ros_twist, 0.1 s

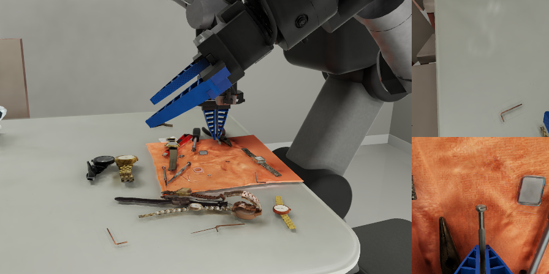R 206 -72 29, 0 0 -100, 99 -13 0, 4. L 434 325 209, 78 -21 -59, -26 -97 0, 101. Camera 542 779 324, -33 -89 -31, -94 34 0

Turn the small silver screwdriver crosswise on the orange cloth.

right_twist: {linear: {x: 0.001, y: 0.009, z: -0.026}, angular: {x: 0.00, y: 0.01, z: 0.40}}
right_gripper: {position: 0.000}
left_twist: {linear: {x: 0.000, y: 0.000, z: 0.000}, angular: {x: 0.00, y: 0.00, z: 0.00}}
left_gripper: {position: 0.101}
